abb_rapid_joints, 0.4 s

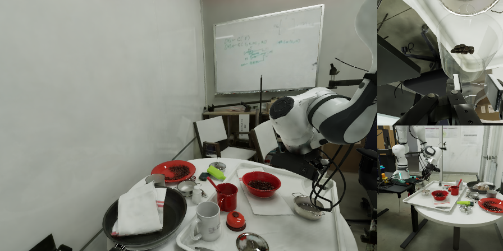R joints 10 9 -16 -145 -46 127 147, 362 -164 177, -29 -57 -76, 89 -45 -1, 28. Camera 390 579 527, 56 -79 -24, -83 -56 -7
MoveAbsJ [9.5,8.5,-16.1,-144.8,-45.6,127.2,147.5], vmax, fine, tool0;
g_MoveTo 28.0;

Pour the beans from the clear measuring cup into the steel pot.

MoveAbsJ [17.5,25.7,-11.9,-130.9,-44.7,109.5,156.6], vmax, fine, tool0;
g_MoveTo 0.8;
